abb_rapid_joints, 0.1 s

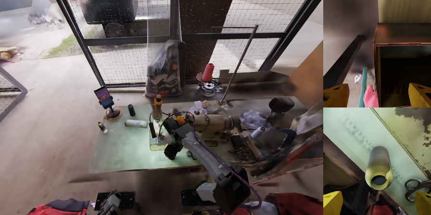R joints 29 80 68 -72 -3 -20, 216 -100 487, 7 9 -99, 77 -64 -1, 70. L joints -132 114 21 3 0 -50, -117 101 210, 1 0 -100, -99 -15 -1, 60. Camera -59 -34 1196, 64 -1 -77, -3 -100 -2
T_ROB_R: MoveAbsJ [29.1,80.2,68.0,-71.8,-2.6,-20.5], vmax, fine, tool0;
T_ROB_R: g_MoveTo 70.1;
T_ROB_L: MoveAbsJ [-132.2,114.1,21.3,2.7,-0.4,-50.4], vmax, fine, tool0;
T_ROB_L: g_MoveTo 59.5;

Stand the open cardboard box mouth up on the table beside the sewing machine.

T_ROB_R: g_MoveTo 69.8;
T_ROB_L: MoveAbsJ [-135.7,115.7,20.2,4.8,0.3,-54.2], vmax, fine, tool0;
T_ROB_L: g_MoveTo 59.6;
